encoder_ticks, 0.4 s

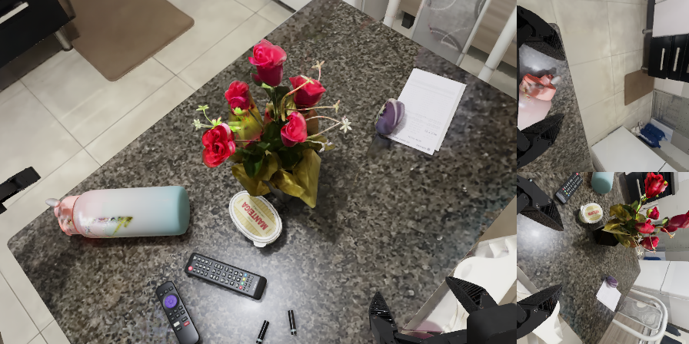R joints 58 -8 -48 -158 -28 44 32, 265 -348 219, 78 19 -59, 23 -97 0, 92. L joints 0 1 33 -132 80 80 62, 440 339 177, 69 13 -71, 44 -86 27, 92. Camera 127 -206 810, 47 12 -88, 5 -99 -11
2710,1961,1506,246,1724,2552,2409,92,2046,2057,2424,548,2955,2958,2755,92

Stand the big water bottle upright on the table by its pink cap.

2710,1961,1506,246,1724,2552,2409,92,2022,2180,2283,667,3235,2630,3076,92
